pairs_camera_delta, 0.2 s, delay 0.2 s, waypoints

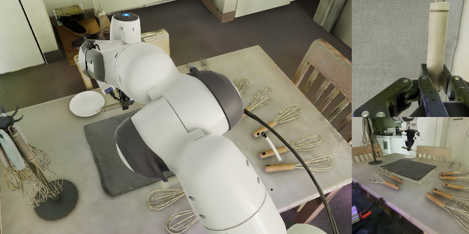R -183 -45 1095, -14 67 73, -46 -69 56, 20. Camera 958, 0 -63 -77

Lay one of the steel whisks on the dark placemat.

position x=+7 y=+25 z=+70 rotation rx=+3.9 ry=+8.7 rz=-2.9 grip=-19
